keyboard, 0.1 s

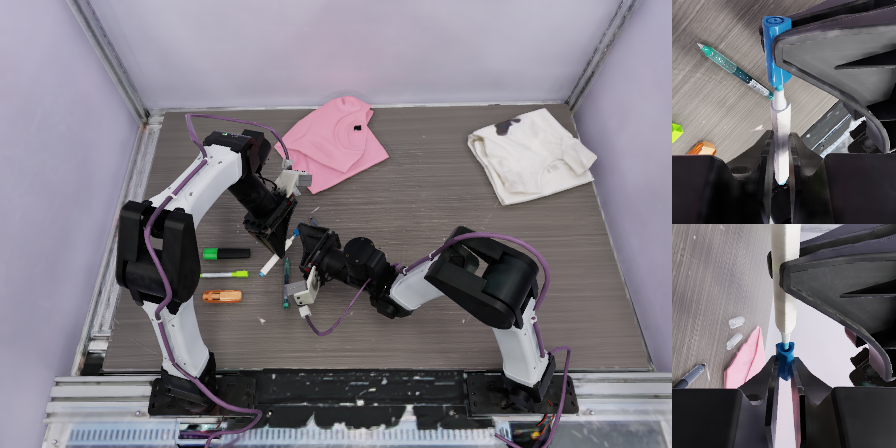R -99 855 466, -86 17 49, -14 -99 10, 10. L -142 849 425, 45 86 -23, 70 -50 -51, 11. Camera 966, -3 87 49, 100 3 0

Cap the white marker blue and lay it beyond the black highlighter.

R> a7 s9 q1 x10 L> d3 w7 i2 l1 x11
